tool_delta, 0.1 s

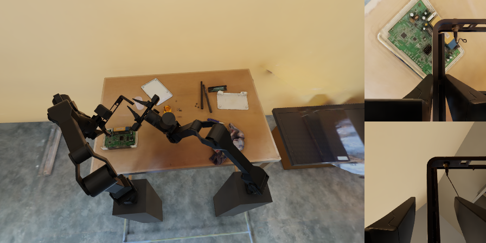R -231 706 501, -82 -35 46, -57 34 -75, 36. L -345 727 378, 18 94 28, 57 -33 75, 9. Camera 886, -1 87 50, 100 1 0

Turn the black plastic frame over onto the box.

R505499467501503486507 L507495508500503509491
